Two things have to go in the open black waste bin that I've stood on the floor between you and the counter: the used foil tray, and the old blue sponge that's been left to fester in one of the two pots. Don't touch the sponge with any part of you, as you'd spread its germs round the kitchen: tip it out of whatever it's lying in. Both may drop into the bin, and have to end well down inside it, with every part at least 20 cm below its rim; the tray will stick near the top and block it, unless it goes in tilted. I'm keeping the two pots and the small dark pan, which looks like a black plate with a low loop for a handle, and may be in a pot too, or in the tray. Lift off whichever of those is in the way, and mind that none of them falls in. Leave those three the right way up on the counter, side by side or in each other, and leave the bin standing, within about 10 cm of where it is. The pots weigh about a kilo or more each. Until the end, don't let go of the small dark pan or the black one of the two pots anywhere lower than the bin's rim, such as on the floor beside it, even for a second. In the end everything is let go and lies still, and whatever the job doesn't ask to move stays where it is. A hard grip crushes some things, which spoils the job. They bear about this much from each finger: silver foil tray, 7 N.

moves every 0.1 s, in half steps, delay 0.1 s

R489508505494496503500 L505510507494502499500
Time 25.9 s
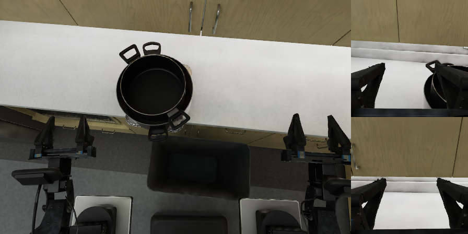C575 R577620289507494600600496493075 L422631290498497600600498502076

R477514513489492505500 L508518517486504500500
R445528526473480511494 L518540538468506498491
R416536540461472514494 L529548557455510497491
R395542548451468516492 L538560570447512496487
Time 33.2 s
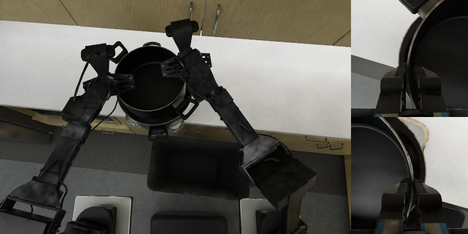C575 R499661340494593536598499521006 L441665326492584554598497518008

R503478506 L497464506510500501493
R503476506 L496462504510500501493
R507482505 L498470504508500501493
R506488503 L498474504506500499493
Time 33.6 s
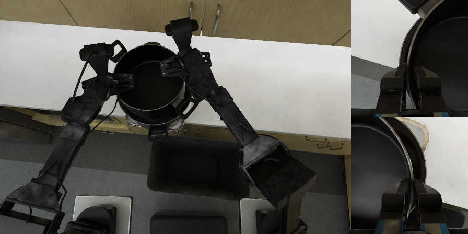C575 R499660340493593537598499521006 L440663326492583555598498518008

R506490503 L500484504
R508490503 L502488502
R506490501 L502492502
R506492501 L500496502
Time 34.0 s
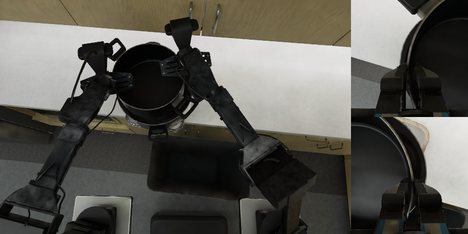C575 R499660340493593537598499521006 L440662326492582557598497518008

R506494503 L500496500
R506496503
R506498501
R506500501
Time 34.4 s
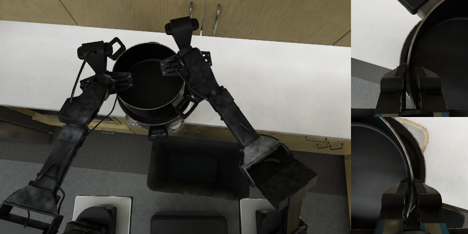C575 R499659341493592538598499521006 L441661326492582557598497518008

hold
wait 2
R514502500 L508500499
R522502498 L518500498
R556500494498498500495 L551500492
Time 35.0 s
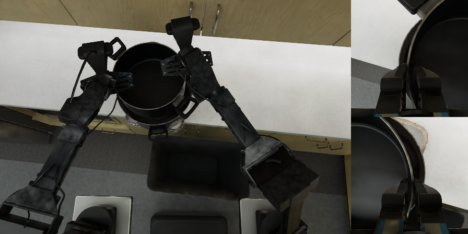C575 R500658340493592538598499521006 L442661326492582557598497518008

R581500491 L579498487500498502493
R609502488498498502495 L605498482
R619504484 L615502483498500504493
R627512484 L621508482497500506493
